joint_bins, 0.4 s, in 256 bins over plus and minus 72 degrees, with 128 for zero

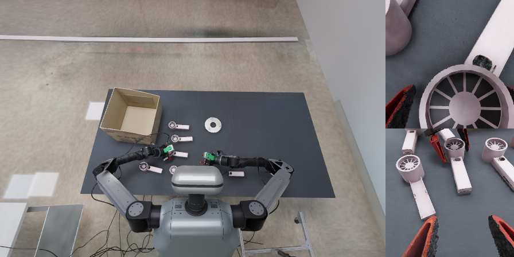R joints 9 129 -43 -54 -34 25, 318 -59 133, 23 80 -56, 96 -28 -1, 47. L joints -8 128 -65 32 40 0, 391 177 22, 22 -53 -82, -92 -38 0, 81. Camera 73 28 1246, 39 -2 -92, -1 -100 2

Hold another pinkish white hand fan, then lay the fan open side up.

128 128 128 128 128 128 126 128 128 128 129 128 127 67
